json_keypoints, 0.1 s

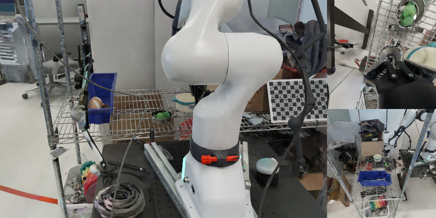R 587 -73 71, -1 2 -100, 93 37 0, 17. Camera -600 164 568, 92 -6 -40, -7 -100 0
{"arm": {"points": [588.2, -76.0, 191.4, 569.5, -80.1, 71.5, 603.8, -66.5, 71.4]}}

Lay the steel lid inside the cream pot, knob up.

{"arm": {"points": [640.0, -65.6, 228.8, 629.6, -69.3, 108.9, 648.2, -61.9, 108.7]}}
